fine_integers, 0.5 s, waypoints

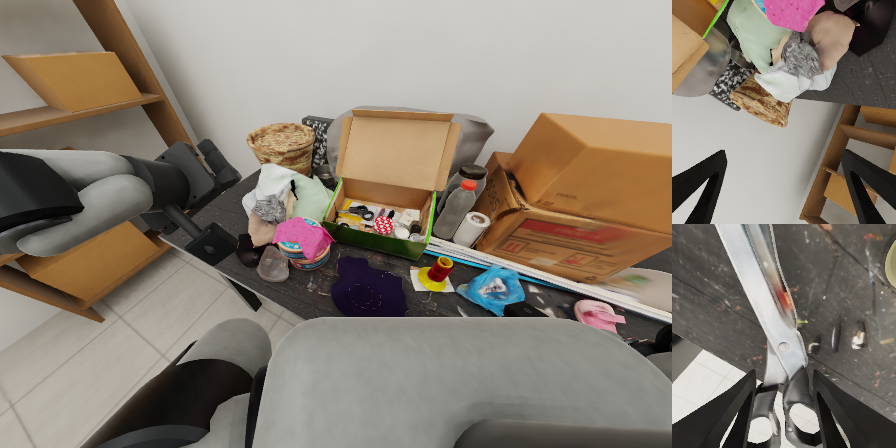R 93 -282 72, 0 0 -100, 20 -98 0, 45. L 325 267 324, 79 0 -61, -35 82 -46, 89. Base. Camera 63 60 509, 70 1 -71, 0 -100 -1
9296,-28155,7243,-31231,-3234,16,4453,32454,26683,32414,-6760,21422,-3345,8918,0,0,0

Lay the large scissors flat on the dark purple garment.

14706,-27661,13210,-31078,-4412,-259,0,32455,26698,32411,-6769,21439,-3334,8913,0,0,-18
